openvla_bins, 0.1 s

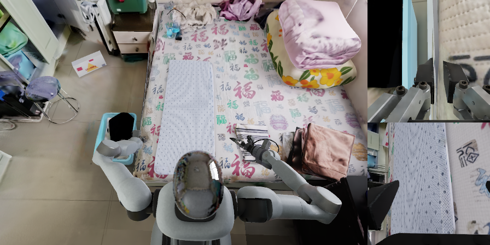R 342 127 1402, -54 -26 80, 66 46 59, 98. L -359 127 1647, -10 -7 99, 99 8 11, 13. Camera 1620, -1 -49 -87

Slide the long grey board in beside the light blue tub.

128 128 128 128 128 128 253 128 128 128 128 128 128 32
